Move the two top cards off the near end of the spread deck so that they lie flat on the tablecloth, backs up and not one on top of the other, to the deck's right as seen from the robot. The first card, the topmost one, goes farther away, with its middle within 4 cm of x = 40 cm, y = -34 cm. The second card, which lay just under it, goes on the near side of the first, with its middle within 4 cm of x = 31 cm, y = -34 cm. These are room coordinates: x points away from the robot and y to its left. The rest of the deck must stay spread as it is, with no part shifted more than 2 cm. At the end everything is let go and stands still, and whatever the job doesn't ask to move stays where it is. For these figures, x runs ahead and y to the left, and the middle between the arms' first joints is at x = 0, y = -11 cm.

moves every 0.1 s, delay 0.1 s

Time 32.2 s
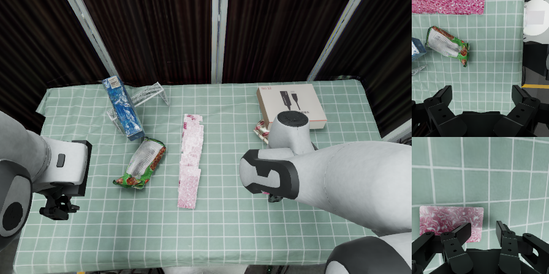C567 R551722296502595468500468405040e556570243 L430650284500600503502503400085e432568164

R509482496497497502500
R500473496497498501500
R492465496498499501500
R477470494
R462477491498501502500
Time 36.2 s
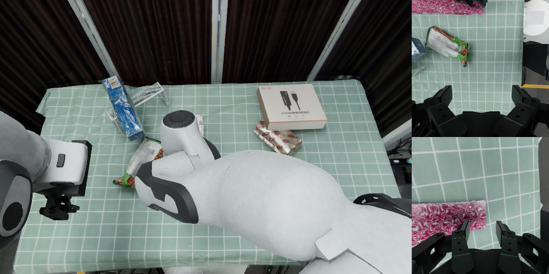C567 R482711290496594467487467407040e538572242 L430650284500600503502503400085e432568164

hold
hold
hold
hold
hold
hold
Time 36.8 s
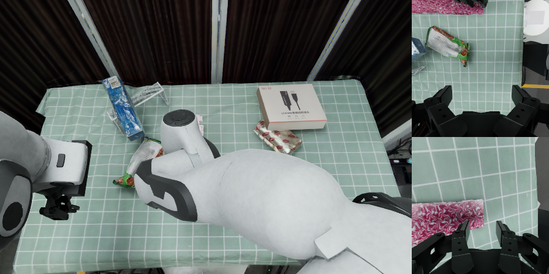C567 R482711289495594466486465407040e537572242 L430650284500600503502503400085e432568164

R501506500500496500500
R501513499500493500500
R501516499500492500500
R501518499501493499500
R500517501502495499500
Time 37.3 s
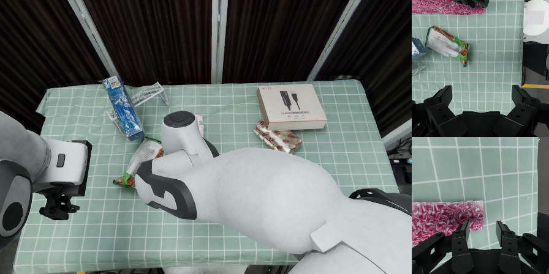C567 R482714288496593463492463407040e537573244 L430650284500600503502503400085e432568164

R500516503503496499500
R499515504503497499500
R500515505504498499500
R500513506504499499500
R500511506504499499500
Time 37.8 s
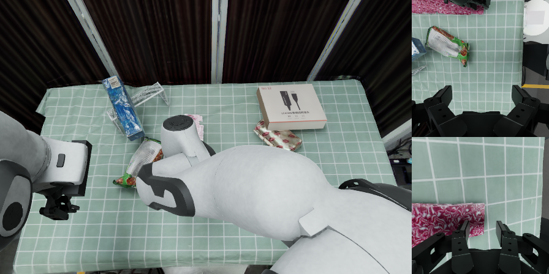C567 R482718287497593462494462408040e536575246 L430650284500600503502503400085e432568164

R503508505504499499500
R506508503504499499500
R512509501504499499500
R517509499504499499500
R529510494504499499500
R540510490504499499500
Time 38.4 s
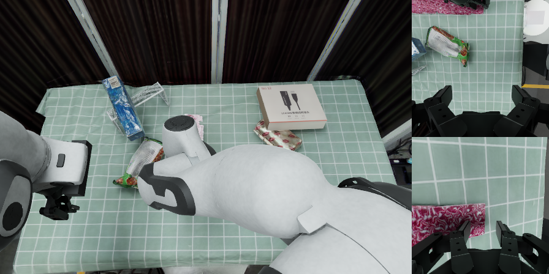C567 R483719288497593463494462408040e537575247 L430650284500600503502503400085e432568164

R549508485504499499500
R553504483504499500500
R554500482504499500500
R552497481504499500500
R551496481505499500500
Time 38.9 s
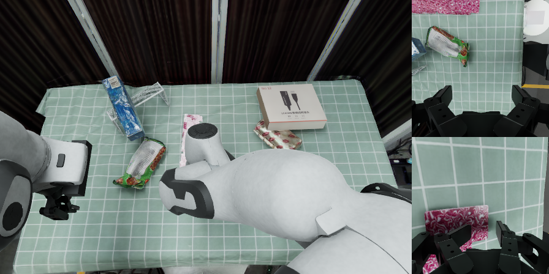C567 R500722283498592462495462408040e541573244 L430650284500600503502503400085e432568164

R550495480505499500500
R550496479505499500500
R551497479504499500500
R551497479504499500500
R551498479504499500500
